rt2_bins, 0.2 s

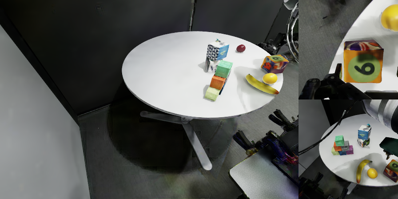R 479 -346 122, -3 0 -100, 38 93 -1, 88. Camera 142 548 542, 66 -25 -71, -43 -90 -8

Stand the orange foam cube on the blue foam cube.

0 128 127 125 127 128 128 1
